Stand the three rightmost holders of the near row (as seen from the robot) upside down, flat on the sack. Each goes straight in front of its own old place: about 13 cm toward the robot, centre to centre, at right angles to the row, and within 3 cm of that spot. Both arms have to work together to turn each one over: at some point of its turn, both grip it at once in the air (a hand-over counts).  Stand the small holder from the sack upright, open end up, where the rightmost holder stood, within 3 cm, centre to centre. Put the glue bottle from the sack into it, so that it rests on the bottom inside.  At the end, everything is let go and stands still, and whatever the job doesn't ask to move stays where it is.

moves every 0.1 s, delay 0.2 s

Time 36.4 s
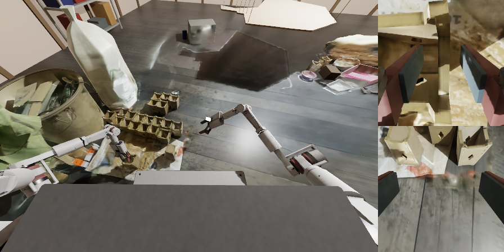C556 R518686371438577511517500598077e612635287 L373736326502595469401506513038e343618280 E500556

R525490510e507498500
R515493506500500501500
R507497503
R502499502
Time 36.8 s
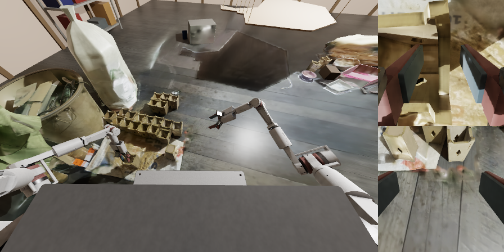C556 R531680376434575511516500599077e619633288 L373736326502595469401506513038e343618280 E500556

hold
hold
L501501500500500500462
L501501500500500500462
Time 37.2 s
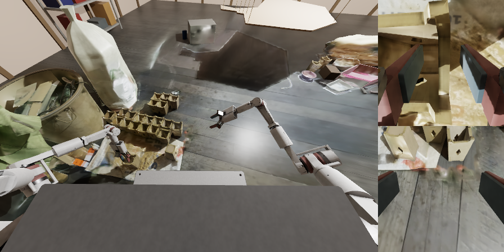C556 R533680376434574510515500599077e619632288 L373736326502595469401506513038e343618280 E500556

L500501500500500500475
L500500501500500500494
L500500500500500500495
L500501500500500500495
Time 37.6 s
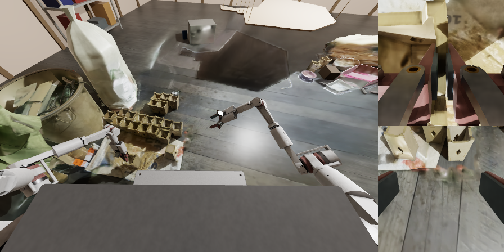C556 R533680376434574510515500599077e619632288 L373736326502595469401506512006e343618280 E500556

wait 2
L500499500
L501498500
L504490502
L507482504
L511470506
L515461507
L519453510
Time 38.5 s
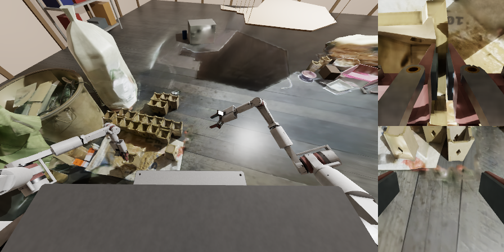C556 R533680376434574510515500599077e619632288 L375732327502595469401506512006e342616281 E500556

L521448512500499500495
L526453515500495500495
L531460517501492500495
L538470519501487500495
